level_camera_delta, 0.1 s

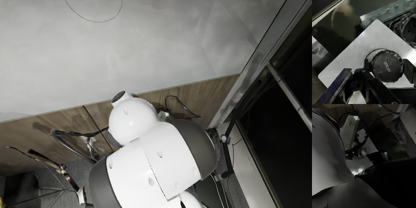R 26 918 297, 50 82 -29, -48 -2 -88, 56. Camera 1047, 0 87 50, 100 0 0

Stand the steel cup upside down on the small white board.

R471503499497501499460
